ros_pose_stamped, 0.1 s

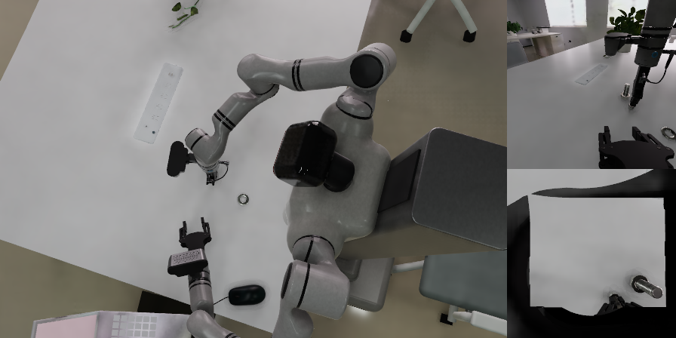R 313 -10 35, 1 0 -100, 18 -98 0, 9. L 310 162 94, 42 -72 -54, -86 -50 0, 47. Camera 107 224 1288, 7 -23 -97, -95 -31 0
right_pose: {position: {x: 0.3133, y: -0.0097, z: 0.0348}, orientation: {x: -0.996, y: -0.089, z: -0.004, w: 0.002}}
right_gripper: {position: 0.0092}
left_pose: {position: {x: 0.3103, y: 0.1622, z: 0.0943}, orientation: {x: 0.761, y: -0.438, z: 0.415, w: 0.237}}
left_gripper: {position: 0.0471}

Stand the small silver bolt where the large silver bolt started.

right_pose: {position: {x: 0.3127, y: -0.0104, z: 0.0344}, orientation: {x: -0.996, y: -0.088, z: -0.002, w: 0.001}}
right_gripper: {position: 0.0000}
left_pose: {position: {x: 0.3105, y: 0.1623, z: 0.0942}, orientation: {x: 0.762, y: -0.438, z: 0.415, w: 0.237}}
left_gripper: {position: 0.0482}
